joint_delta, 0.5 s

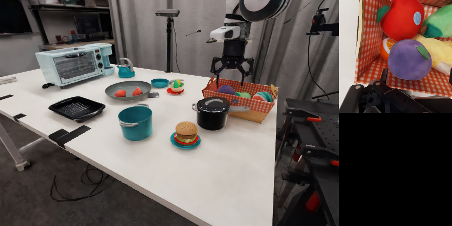R joints -26 12 6 -145 -1 155 -110, 425 -156 124, -2 1 -100, -100 -2 2, 88. Camera 395 513 354, 35 -80 -49, -92 -39 -2

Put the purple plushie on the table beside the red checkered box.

R510577487518472569527500
